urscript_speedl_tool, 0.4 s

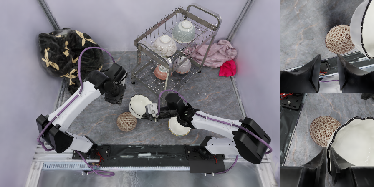R -11 803 320, -96 29 -5, -12 -25 96, 6. L -141 754 383, 12 95 27, 95 -4 -30, 31. Camera 954, -3 87 50, 100 3 0

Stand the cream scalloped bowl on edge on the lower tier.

speedl(in_tool([0.065, -0.046, -0.092, -0.29, 0.17, 0.38]), a=5) # right
rq_move(255) # right
speedl(in_tool([-0.067, -0.063, 0.078, -0.29, -0.07, -0.08]), a=5) # left
rq_move(162) # left
